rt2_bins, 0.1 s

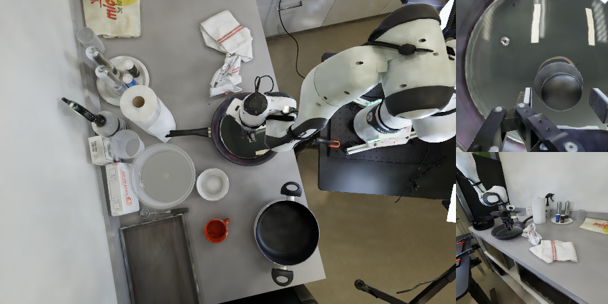R 492 53 59, 0 0 -100, -33 95 0, 70. Camera 554 298 1185, 1 -13 -99, -100 -8 0

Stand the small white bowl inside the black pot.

0 128 128 128 128 128 128 53
